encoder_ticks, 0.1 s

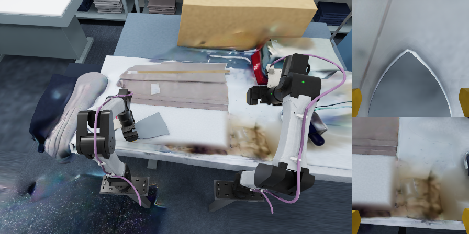R joints -12 78 98 -82 -5 -12, 282 -298 316, 47 -1 -88, 1 -100 2, 93. L joints 3 95 53 -49 0 -110, 263 264 35, -1 0 -100, 92 39 -1, 92. Camera -164 12 926, 50 3 -87, 5 -100 0
1906,2933,3162,1113,1990,1908,93,2083,3129,2657,1489,2044,796,92

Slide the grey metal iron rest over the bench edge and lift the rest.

1906,2933,3162,1113,1990,1908,93,2076,3115,2655,1481,2051,791,93
